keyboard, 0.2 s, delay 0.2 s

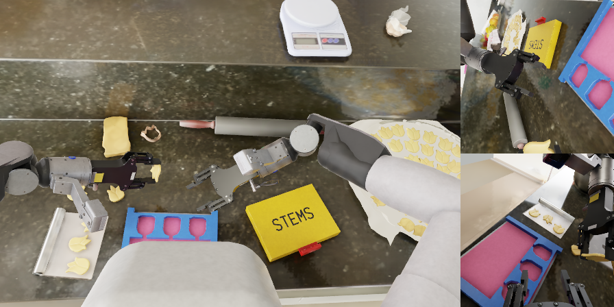R -2 733 389, -84 43 -33, -47 -27 84, 45. L -111 734 447, 85 42 32, -28 87 -41, 43. Camera 846, 7 82 57, 100 -9 0

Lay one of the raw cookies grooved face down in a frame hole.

R> a5 r6 w7 k5 e4 j4 L> d12 r7 s6 i5 e4 l5 x2
